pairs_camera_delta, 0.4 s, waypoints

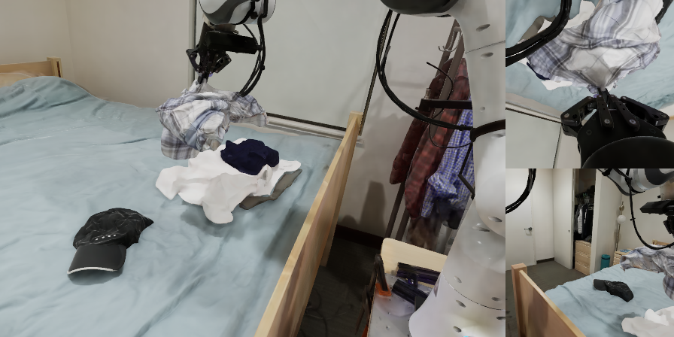R -146 -261 966, -34 68 65, -85 8 -53, 10. Camera 581, 9 -90 -42

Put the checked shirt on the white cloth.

position x=-15 y=-24 z=+59 rotation rx=+2.1 ry=+2.5 rz=+6.8 grip=-10
